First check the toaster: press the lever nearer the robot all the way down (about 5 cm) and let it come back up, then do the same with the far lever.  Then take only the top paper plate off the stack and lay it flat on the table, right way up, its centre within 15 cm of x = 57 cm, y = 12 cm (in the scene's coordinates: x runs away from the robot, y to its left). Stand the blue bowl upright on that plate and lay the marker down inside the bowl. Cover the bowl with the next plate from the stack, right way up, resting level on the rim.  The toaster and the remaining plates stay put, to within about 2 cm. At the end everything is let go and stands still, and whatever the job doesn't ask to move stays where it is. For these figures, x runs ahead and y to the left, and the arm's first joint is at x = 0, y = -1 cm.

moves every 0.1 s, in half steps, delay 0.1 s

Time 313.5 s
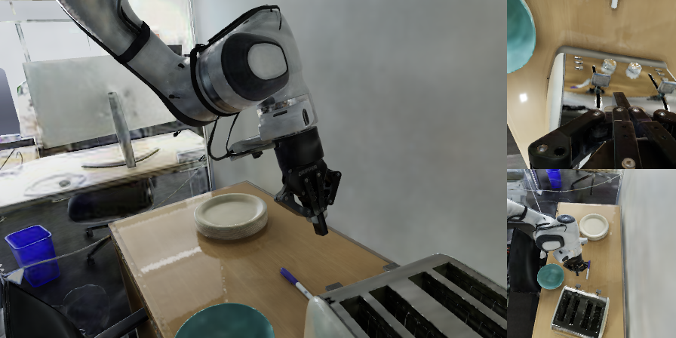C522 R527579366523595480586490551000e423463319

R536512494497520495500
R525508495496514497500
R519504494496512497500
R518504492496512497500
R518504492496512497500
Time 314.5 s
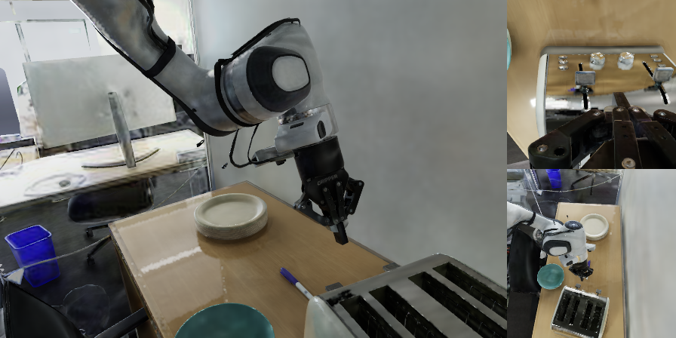C522 R534583365523595478591487539000e428468322

R503496496
R502496495
R502498495
R501500497
hold
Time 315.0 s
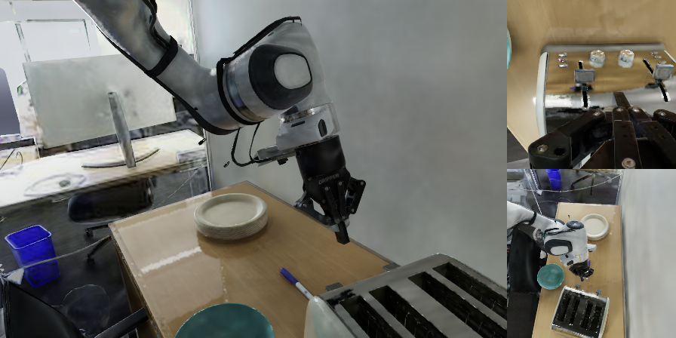C522 R534582364523594476592487538000e428468322

hold
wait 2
R490520490
R480540481
R472566474501500502500
R467586473
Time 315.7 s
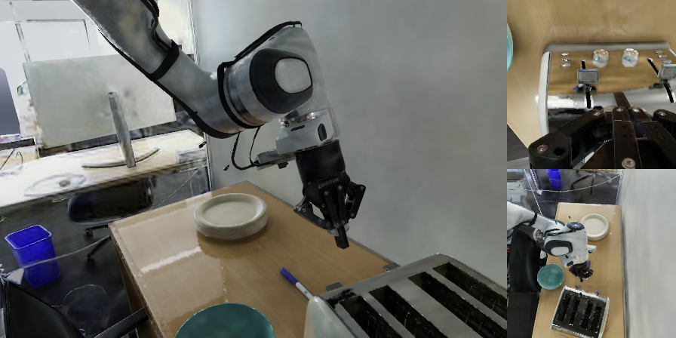C522 R534585363522594475592489537000e429469323

R473570480
R482570487
R489568497
R494574501
R495578503
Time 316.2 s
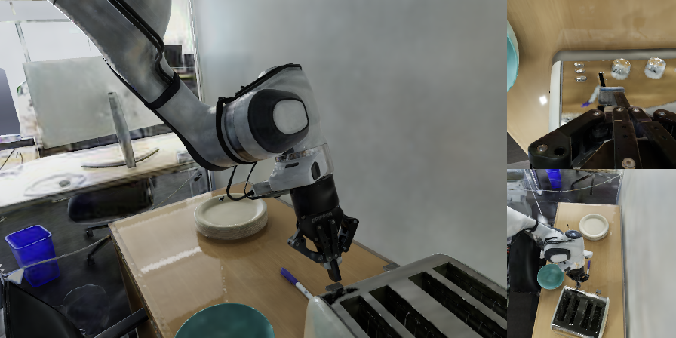C522 R530598360520595474593490536000e431472324

R496564505
R495558503
R496554502
R496552502
R496552502
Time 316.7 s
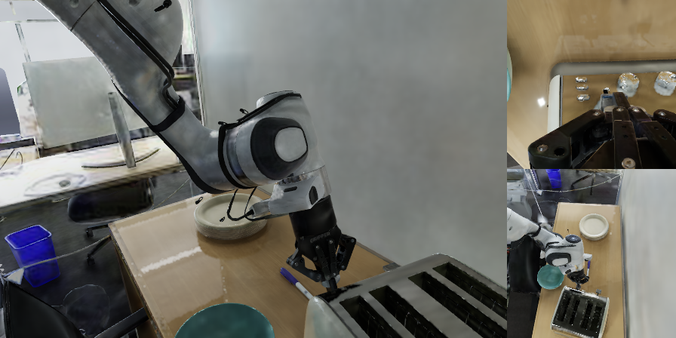C522 R530608360521594475592489537000e434476327

R496548502
R498546501
R498540501
R498538501
R498538501
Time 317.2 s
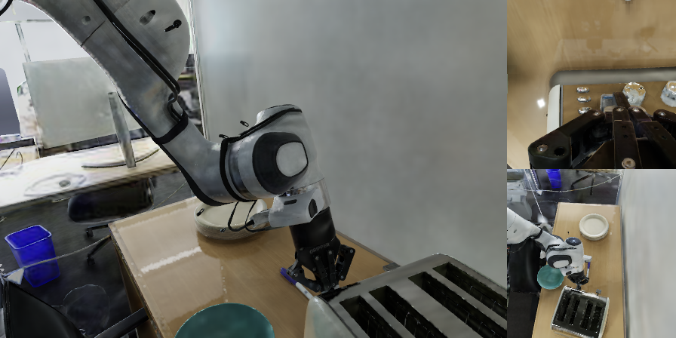C522 R530612360521594475592489537000e435479328

R498540501
R498540501
R498540501
R497540499
R497540499
R497540499
R497540499
R497540499
R497540499
R497516499
R497492499
R497452499
R497414499
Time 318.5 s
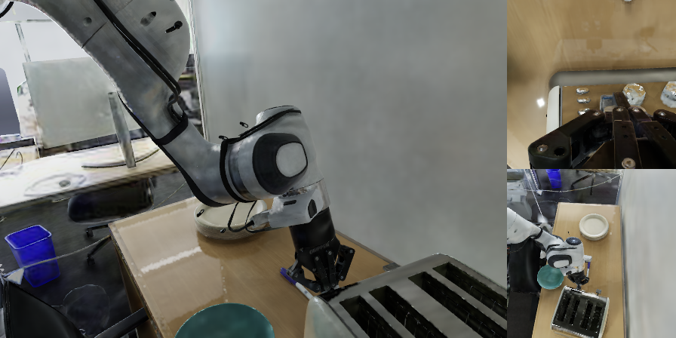C522 R530612360522594475592489537000e435478328

R500380500
R497360499
R517390511503498505500
R536430524504496507500
R558470534504496507500
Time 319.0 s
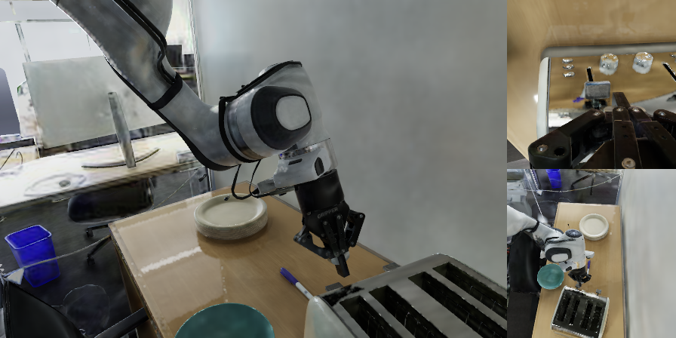C522 R535592361524593474592486536000e431473326

R548500528504496507500
R560516533504496507500
R570522537504498507500
R587518541506498506500
R572514536506498506500
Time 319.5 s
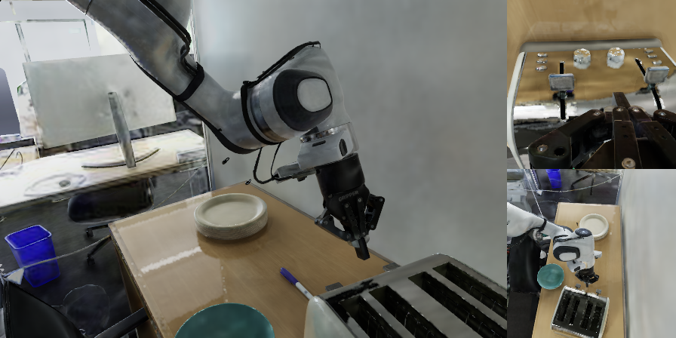C522 R546590365524593473592487536000e436480328

R573526537506496506500
R573536537507496508500
R556558531507496508500
R539578524508496507500
R523592517507496505500
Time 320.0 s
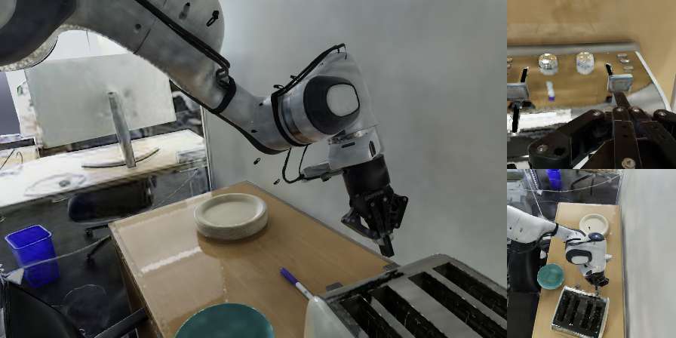C522 R557596369523593472592488536000e442493332

R511590512507496505500
R509566513509496504500
R509556513510496501500
R509554513510498501500
R509552511510498501500
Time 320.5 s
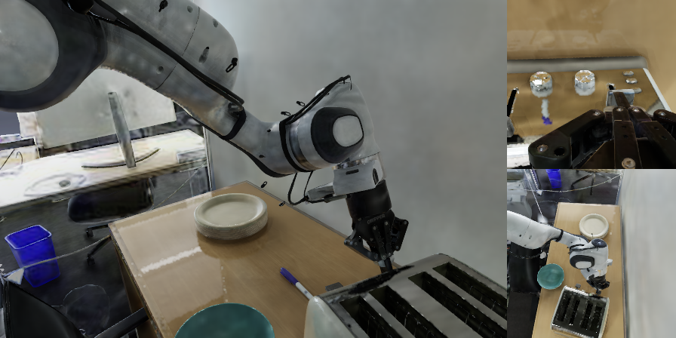C522 R557607370522593472592489537000e445501333

R508552510510498501500
R507550508510498501500
R507548505510500501500
R507542505510500501500
R507542505510500501500
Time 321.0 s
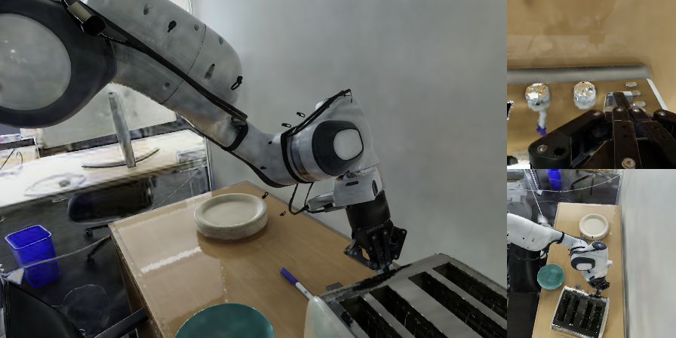C522 R557611370522593472592490538000e446504334

R507540505510500501500
R506542503510500501500
R504542503510500501500
R503542501510500501500
R503542501510500501500
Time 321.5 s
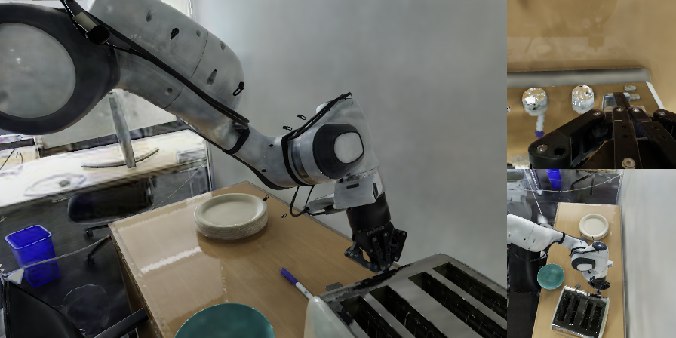C522 R558612371522593472592489538000e446505334

R503542501510500501500
R503542501508500502500
R502542499508500502500
R502542499508500502500
R502540499508500502500
R502540499508500502500
R502516499508500502500
R502492499508500502500
R502452499508500502500
R501414497508500502500
R496380500508498502500
R485362502506496506500
R460394522504480507500
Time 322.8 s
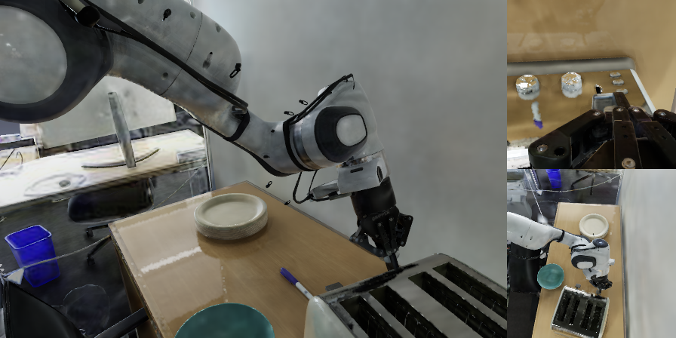C522 R561602372525593473592486537000e445502333

R437434546502464508500
R431476545503466510500
R424502553502460508500
R428510556500454504500
R443508541500460504500
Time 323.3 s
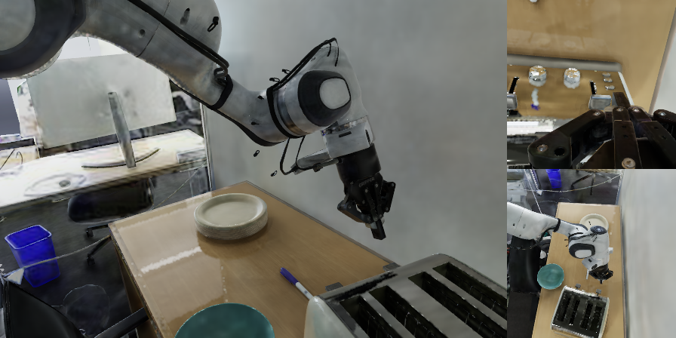C522 R555592381526594477585488551000e441492334

R438504545499456503500
R435500552501450502500
R445496542501458502500
R438496545501456502500
R435494552501452502500
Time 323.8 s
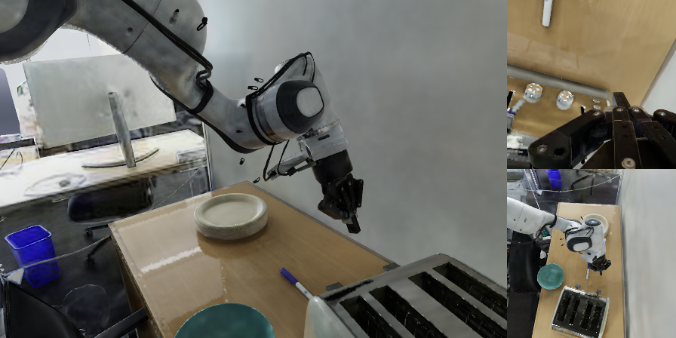C522 R546594392531593483569490571000e437489336

R444494543501458502500
R438496548501454502500
R436496554500450500500
R445496542500458500500
R439496547500456500500
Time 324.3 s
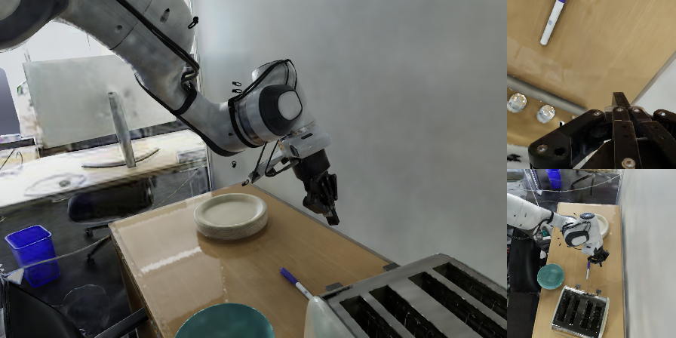C522 R538596403534593490549492587000e435486337

R436496554500452500500
R445494542501458502500
R439496547501456502500
R438496553500450500500
R447494541500458500500
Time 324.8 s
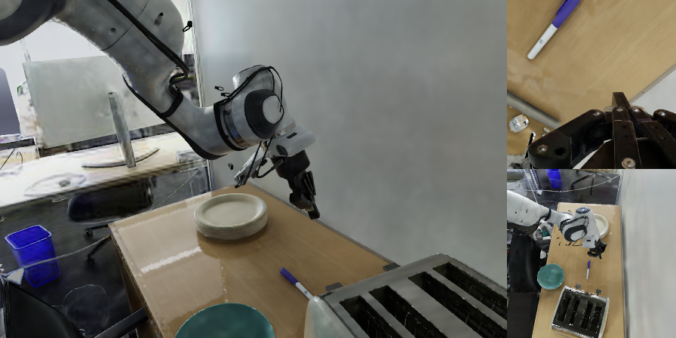C522 R530597414536593497528493596000e433485339

R442494548500456500500
R438494553500452500500
R446492543500458500500
R442494548500454500500
R439496554500450500500
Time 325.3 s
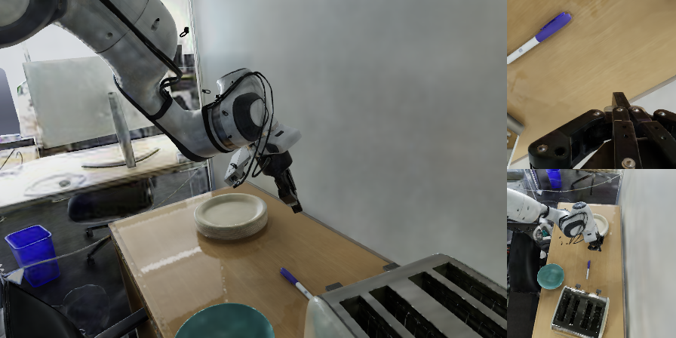C522 R522598423536593503507494600000e432485340

R449496544500458500500
R446498551500456500500
R443502559500452500500
R452502549502458499500
R449506556502454499500
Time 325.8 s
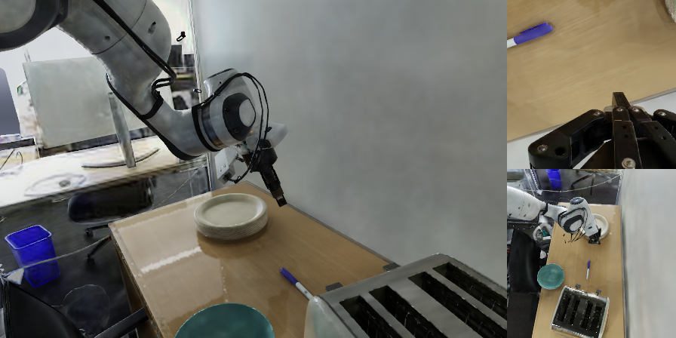C522 R513599433534594509482497598000e431485341

R448508563502450499500
R457506551502458499500
R453504560503456501500
R454504569502452499500
R465500561504458498500
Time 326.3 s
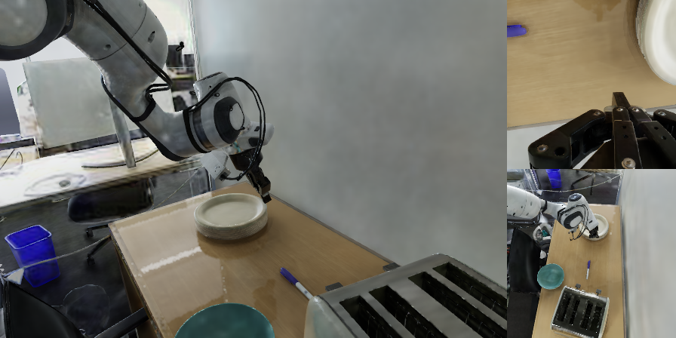C522 R504600443531594515459499591000e431487342

R462502567504456500500
R459504571504452498500
R469504560504460500500
R463504566504456500500
R462504571502452499500
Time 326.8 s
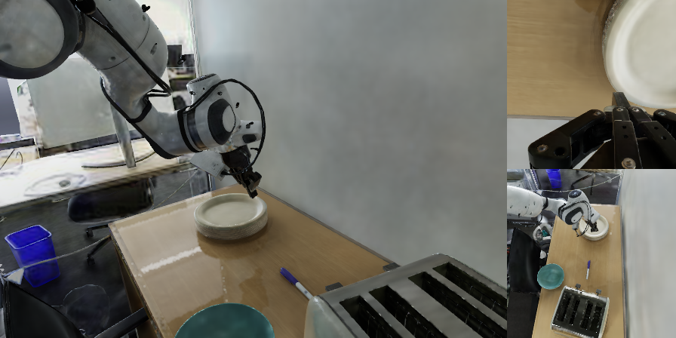C522 R494602455526594521437500577000e431491345

R469502560502460499500
R464508563502458499500
R462516567500456500500
R467514557500462500500
R472538549500470500500
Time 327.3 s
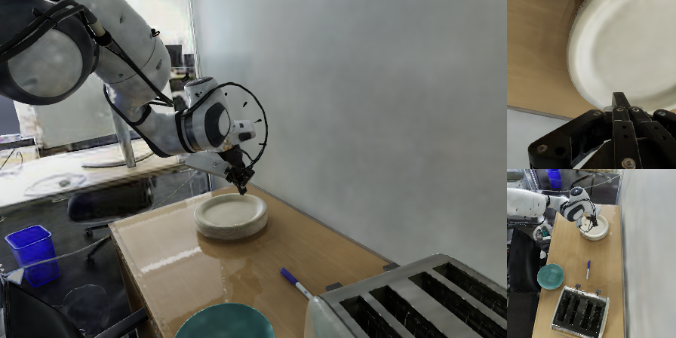C522 R486604465520594526420500559000e432497348

R478556539502476499500
R483562532502482499500
R489562526502486499500
R496552523504490498500
R503534519505492497500
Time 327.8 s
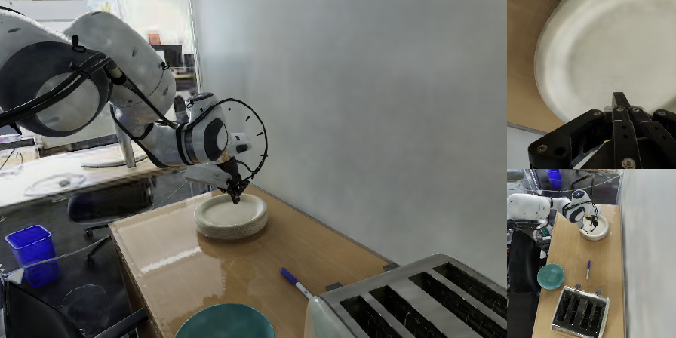C522 R481616469516595526415500552000e433506351

R509526516507494496500
R510518515507494496500
R510516515507494496500
R509508513507494496500
R508508514507494496500
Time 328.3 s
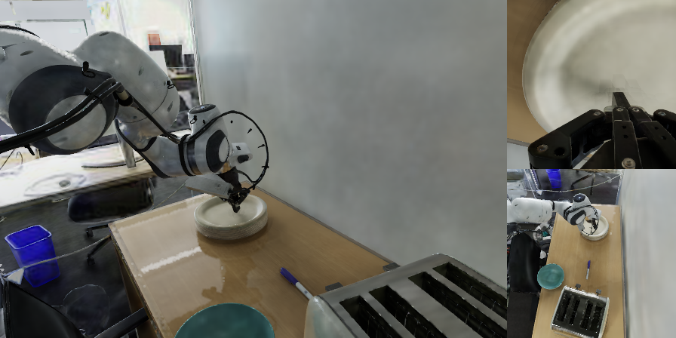C522 R481621469515595526415500552000e433510353

R508508514506494494500
R508510514506494494500
R507510512506494494500
R506514511507494496500
R505514509505496497500
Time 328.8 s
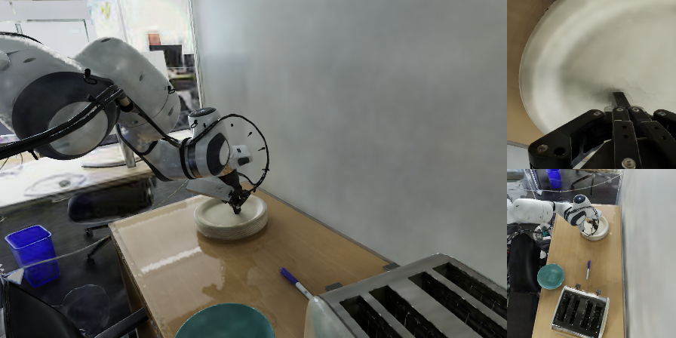C522 R482623470516595526415500552000e433512353

R504514507505496497500
R504514507505496497500
R503514505505496497500
R503512505505496497500
R503512505505496497500
R503512505505496497500
R503514505505496497500
R500490500504496498500
R498468496504496498500
R500440488504496498500
R505412479504496498500
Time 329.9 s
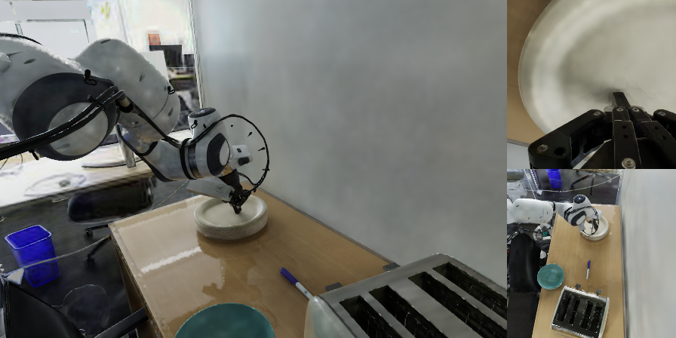C522 R482623471517595527414500552000e433512353

R527420462
R546438443
R555464433
R561484428500496504500
R557490434501496506500
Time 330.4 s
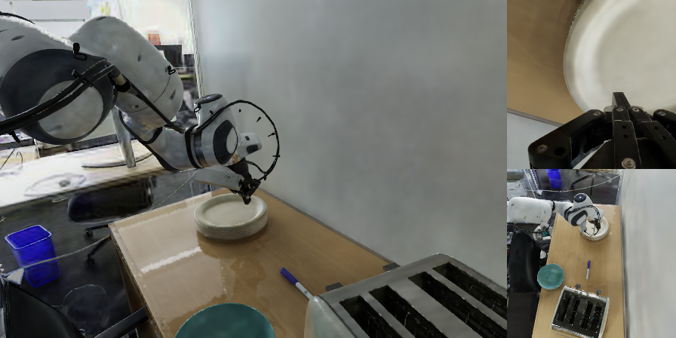C522 R493614465520594528415503553000e435506349

R548490446503496505500
R525486466503494505500
R516492475503494505500
R508498482503494505500
R504500486503494505500
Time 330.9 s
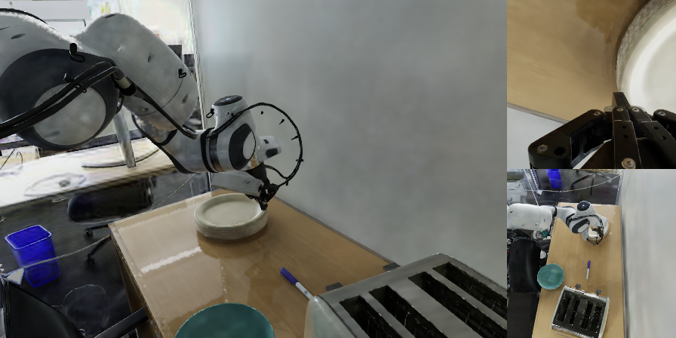C522 R503614457520594527415503553000e439507345

R501510490503496505500
R497514495505496504500
R495514498505496504500
R496508502505496504500
R497506504506496503500
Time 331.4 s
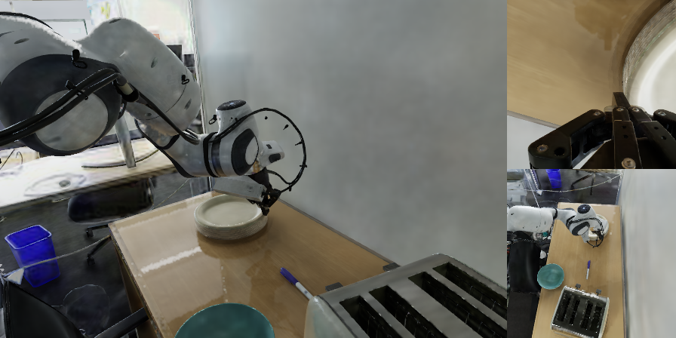C522 R503618455518595526415502553000e440508344

R501506506506496503500
R501508506508496502500
R504508507507496501500
R504504507507496501500
R505498509507496501500
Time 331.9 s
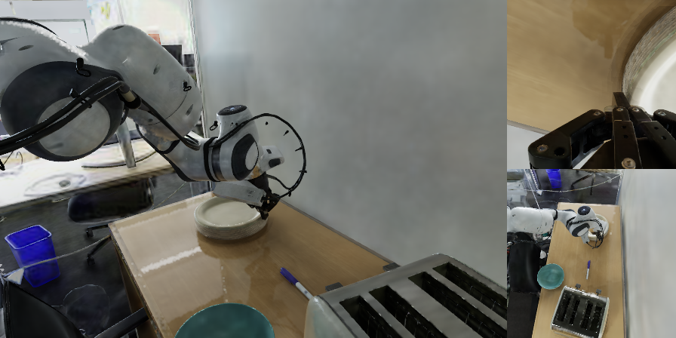C522 R503620454518595525415502553000e440509344

R506492511507496501500
R506490511509496500500
R503490510507496501500
R503490510507494501500
R503492505507496501500
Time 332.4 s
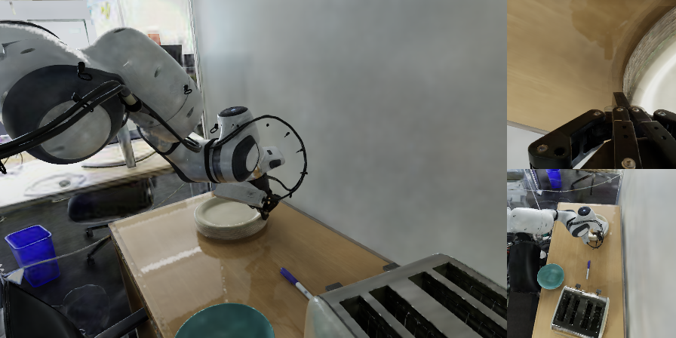C522 R503620455517595526415501552000e441510344

R502496504
hold
R496502497
R495502498
R493500499
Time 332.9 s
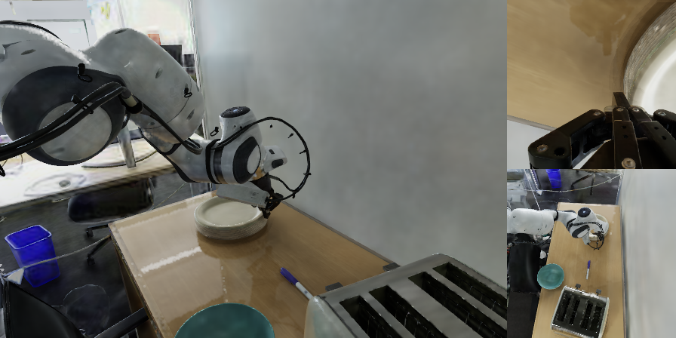C522 R504620456517594529414500551000e441510344

R495498498
R495498498
R495498498
R496496497
R498496496
R501496497
R501496497
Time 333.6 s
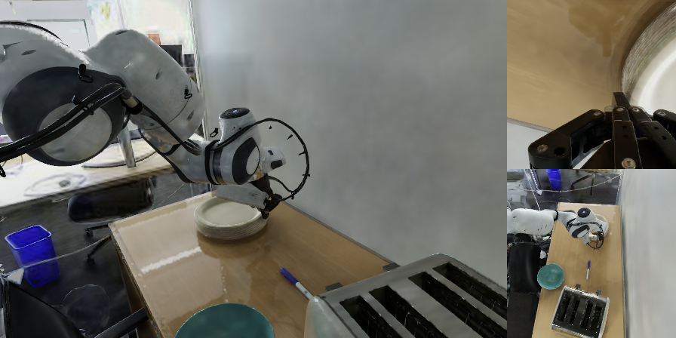C522 R503620456517594530414499551000e441510344

R501496497
R499496498
R499496498
hold
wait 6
R502502499497500499536
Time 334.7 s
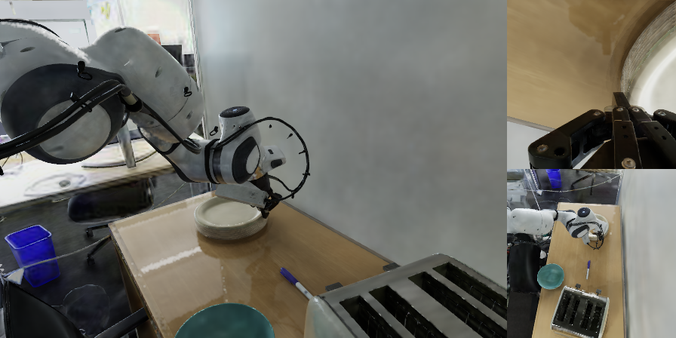C522 R503620456517594530414499551000e441509344

R500502500497500499536
R500502500497500499533
R500502500497500499524
R500502500497500499515
R500502500497500499506
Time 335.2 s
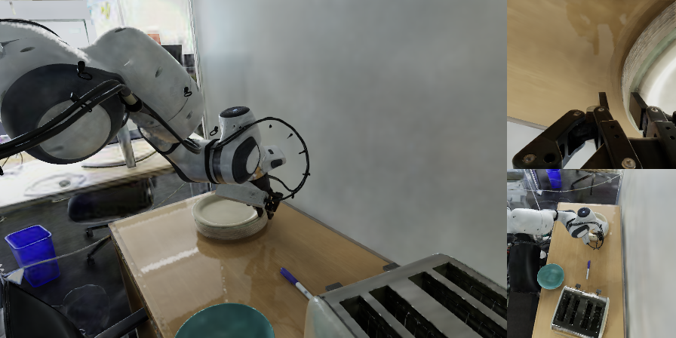C522 R503620456517594529414499551033e441509344

hold
hold
hold
R504500500
R505498502
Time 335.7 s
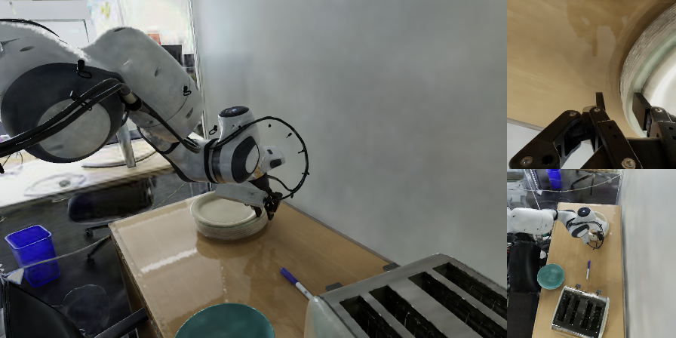C522 R503620455517594528414500551036e441509344

R505498502
R504498503
hold
hold
hold
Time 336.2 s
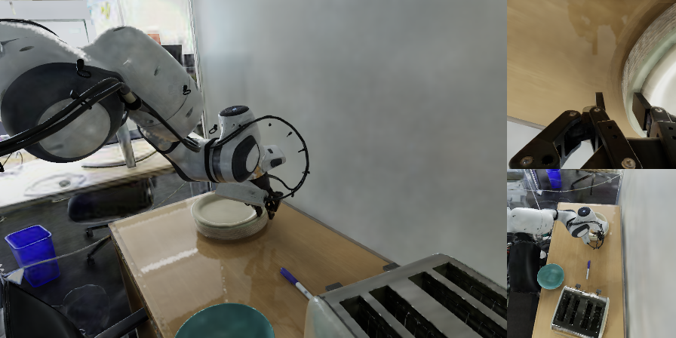C522 R503619456517594528414500551036e440509344

hold
R493506504
R486508508
R481512511
R477514513
R475516514
R475518514
R481516511
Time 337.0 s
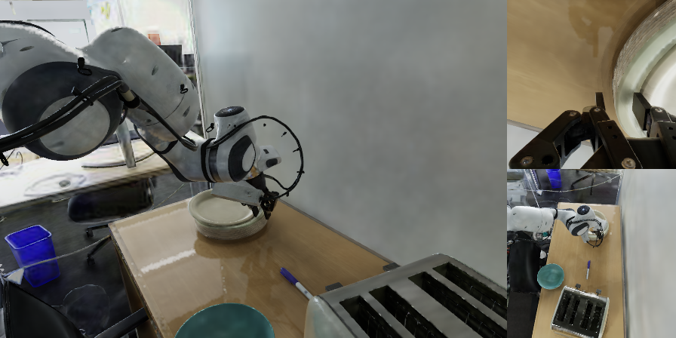C522 R500620458517595527414501551036e439509346

R488514507
R493512504
R498510501
R500486500
R502462499
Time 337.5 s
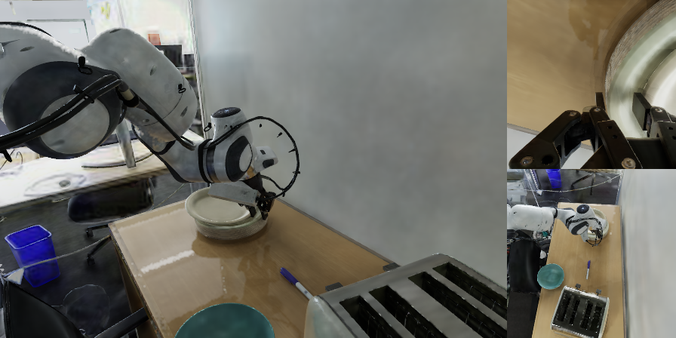C522 R499621458517595527414501551036e438509347

R502430499
R501400497
R469404497495496487500
R434422493486492478500
R402448492477490467500
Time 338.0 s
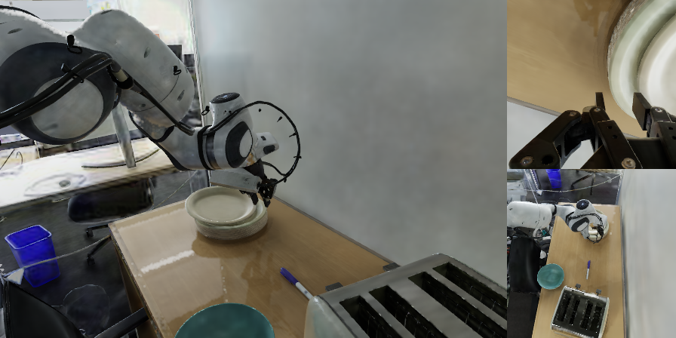C522 R500611460521593529414503551036e436504347

R389464493473488460500
R414474488480492468500
R419474485481492465500
R428472481480490463500
R446478477483492468500
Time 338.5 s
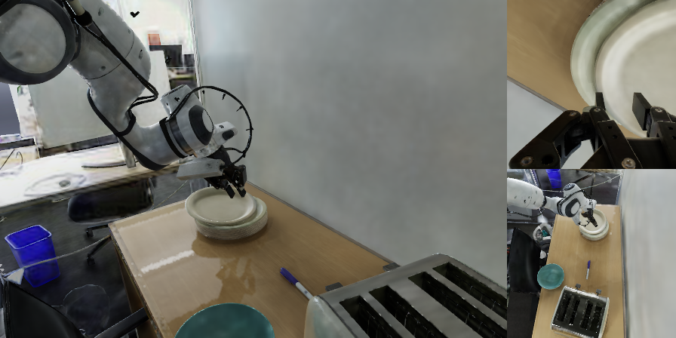C522 R482605463541589519414530542036e421492354

R433476482480492468500
R424474487478492464500
R438478486482492471500
R426480495483490468500
R421484498481490465500
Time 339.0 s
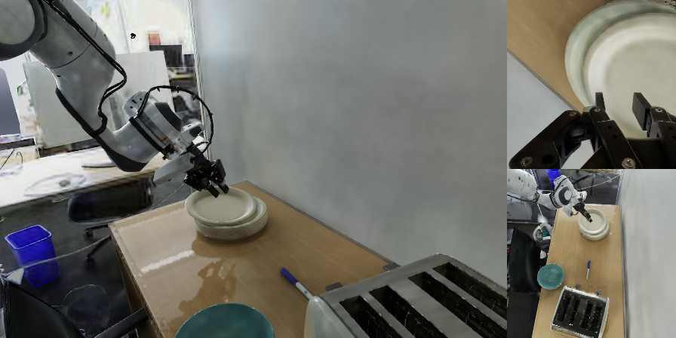C522 R471603464555583512420548535036e409488359

R438488495484492470500
R429496503483490468500
R425502509481488465500
R437506510483490468500
R430516518484490468500
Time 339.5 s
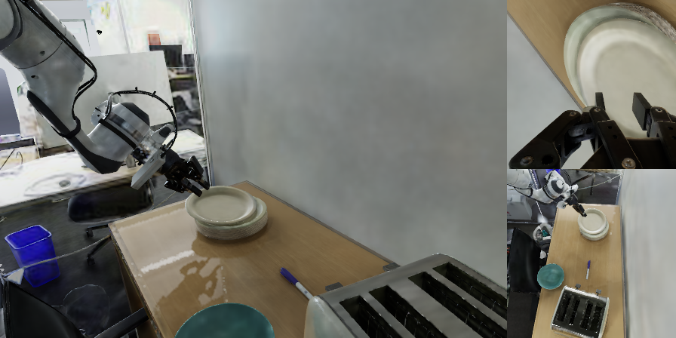C522 R456601465571570507431568524036e396489364

R427524529483488466500
R438524532484490468500
R433530539483488466500
R433532544485488465500
R451528539488490470500
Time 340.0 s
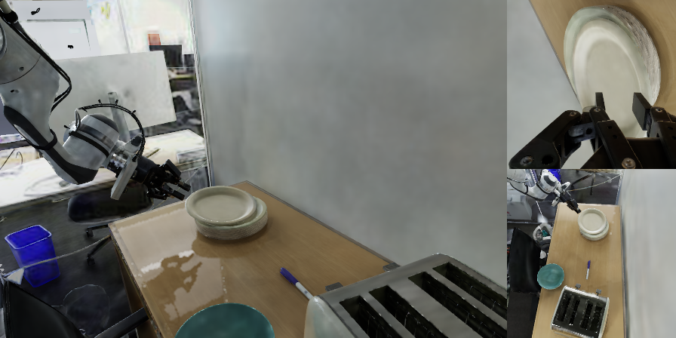C522 R444604468581558504442580514036e386494369

R475536537489492476500
R500540532492492482500
R524542528495494487500
R535540522495496491500
R533534518497496495500
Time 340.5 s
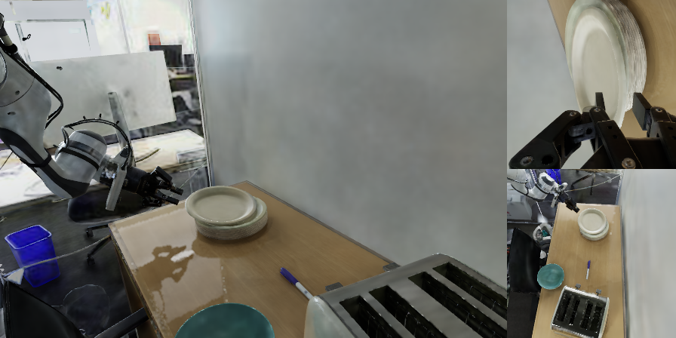C522 R440609471588548504452587508036e380504373

R520526516496496497500
R515524515497496499500
R512522514496494500500
R512524514496494500500
R514526513496494500500
